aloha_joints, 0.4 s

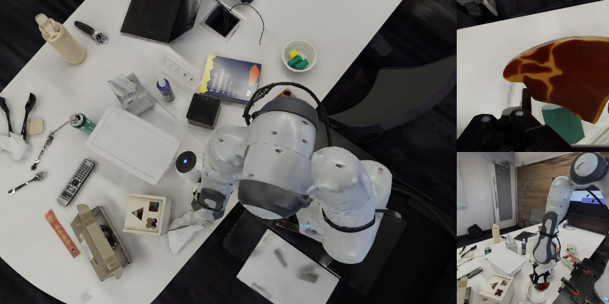R joints 11 34 8 -143 3 160 32, 332 146 89, -30 1 -96, 27 96 -7, 64. Camera 258 185 1269, 10 -16 -98, -81 -58 1
[0.192, 0.593, 0.137, -2.498, 0.044, 2.800, 0.550, 0.73]

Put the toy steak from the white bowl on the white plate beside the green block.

[0.200, 0.721, 0.139, -2.438, 0.047, 2.867, 0.563, 0.51]
